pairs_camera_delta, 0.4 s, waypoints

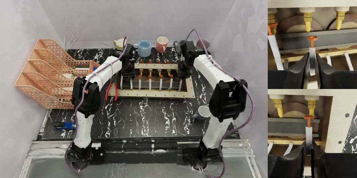R 282 -68 884, 2 18 98, 100 2 -3, 9. L -14 -70 905, 22 15 96, 98 -7 -21, 9. Camera 847, -2 -51 -86

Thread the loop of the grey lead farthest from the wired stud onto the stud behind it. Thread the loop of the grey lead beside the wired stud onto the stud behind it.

R: position x=+5 y=+13 z=+0 rotation rx=-6.2 ry=+0.5 rz=+1.2 grip=-9 | L: position x=-8 y=-2 z=+6 rotation rx=+0.6 ry=-2.1 rz=+1.5 grip=-9
